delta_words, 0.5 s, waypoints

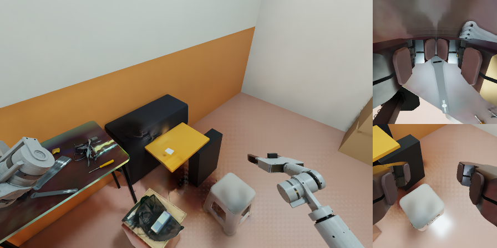R 430 804 677, 1 65 76, 100 -1 0, 101. L -735 766 418, 0 100 0, 5 0 100, 15. Base. Camera 779, 0 64 77, 100 0 0

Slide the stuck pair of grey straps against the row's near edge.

R right 0 L left 1 away 4 ccw 1 close 1 B500500500
